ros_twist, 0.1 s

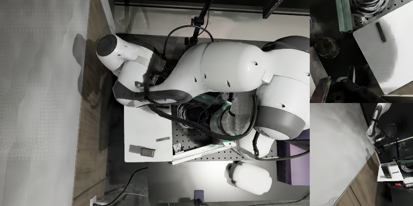R 345 -122 203, -29 16 -94, 43 90 2, 89. Camera 307 88 1312, 0 -13 -99, -100 -2 0

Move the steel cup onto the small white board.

twist: {linear: {x: -0.107, y: -0.206, z: -0.130}, angular: {x: 0.18, y: 0.65, z: 0.52}}
gripper: {position: 0.089}
